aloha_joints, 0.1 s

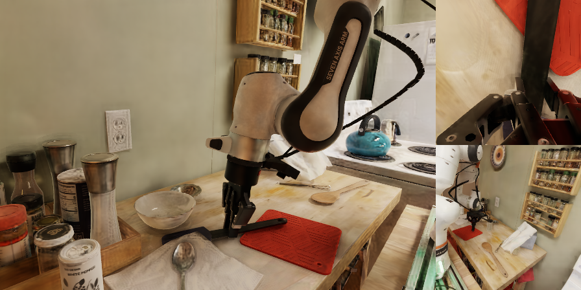R joints 28 19 11 -141 -4 170 -19, 390 337 17, 8 13 -99, -86 50 0, 28. Camera 51 752 336, 66 -71 -23, -73 -69 3
[0.489, 0.338, 0.185, -2.457, -0.076, 2.962, -0.331, 0.32]

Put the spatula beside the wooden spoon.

[0.409, 0.247, 0.237, -2.582, -0.038, 2.993, -0.390, 0.00]
